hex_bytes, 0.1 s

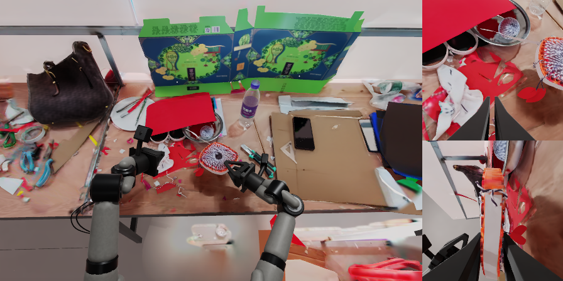R 76 696 345, -74 19 65, 14 98 -13, 21. L -146 650 359, 45 61 65, 88 -22 -41, 5. Base. Camera 790, 2 84 54, 100 -3 0

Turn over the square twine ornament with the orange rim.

81A9287E26E87EB81DEB4800800800800800800F30800800800
